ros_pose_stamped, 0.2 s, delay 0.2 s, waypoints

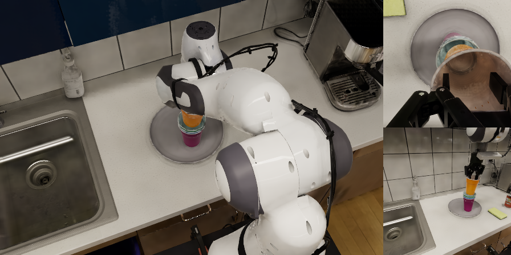R 508 -27 377, 9 0 -100, 0 100 0, 53. Camera -188 245 1427, 50 -19 -85, -35 -94 0
pose: {position: {x: 0.5076, y: -0.0265, z: 0.3767}, orientation: {x: 0.000, y: 0.999, z: 0.002, w: 0.046}}
gripper: {position: 0.0531}

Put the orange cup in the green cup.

pose: {position: {x: 0.5169, y: -0.0301, z: 0.3167}, orientation: {x: -0.002, y: 0.999, z: 0.001, w: 0.055}}
gripper: {position: 0.0535}
